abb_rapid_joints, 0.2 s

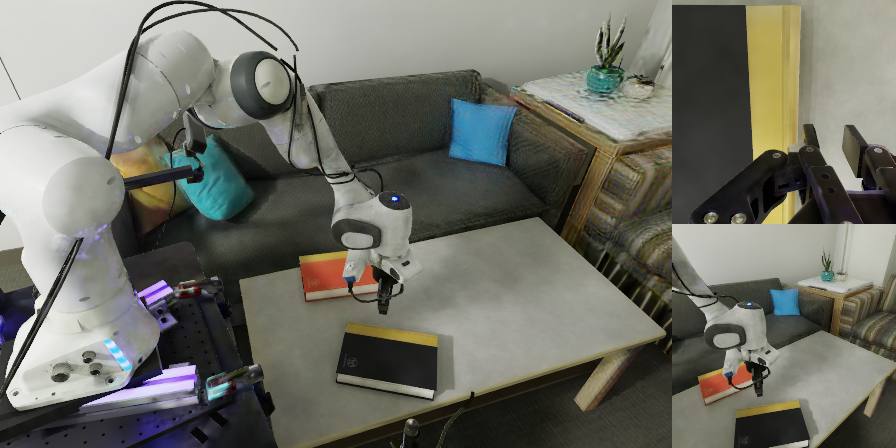R joints 32 77 -24 -90 61 154 5, 577 42 99, -1 0 -100, 63 78 -1, 26. Camera 124 -558 971, 36 69 -62, 89 -46 0
MoveAbsJ [31.7,76.7,-23.9,-90.4,61.4,154.2,5.1], vmax, fine, tool0;
g_MoveTo 25.6;

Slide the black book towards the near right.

MoveAbsJ [30.9,81.9,-23.1,-85.1,61.5,154.7,6.5], vmax, fine, tool0;
g_MoveTo 0.0;
